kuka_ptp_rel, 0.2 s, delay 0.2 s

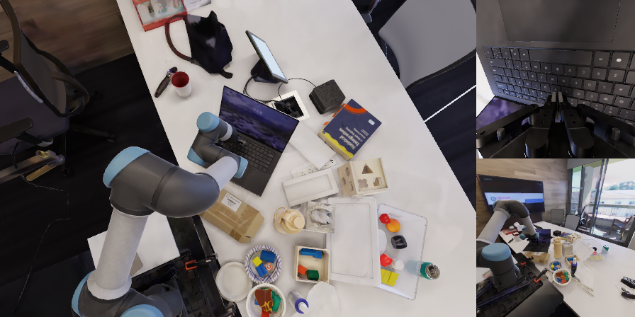R joints -140 -32 93 -164 -113 178, 513 478 41, 42 -17 -89, -54 74 -39, 1. Camera 344 134 1213, 10 23 -97, 92 -40 0

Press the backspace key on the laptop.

PTP_REL {A1 -4.02, A2 0.69, A3 -0.63, A4 -1.55, A5 1.15, A6 -4.13}
GRIP(0.0)
